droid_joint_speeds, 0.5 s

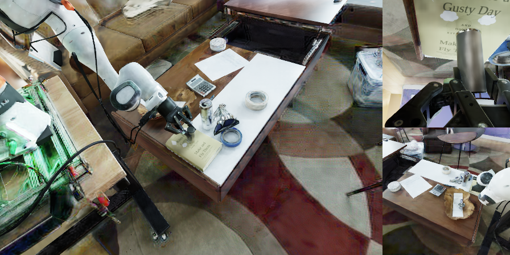R joints 54 95 -32 -118 59 188 65, 428 -198 110, 19 -72 -67, 96 28 -2, 34. Camera 190 -613 746, 31 53 -79, 77 -63 -12

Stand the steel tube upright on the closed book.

[-0.01, 0.02, -0.13, -0.09, -1.44, 0.02, 1.38, 1.00]
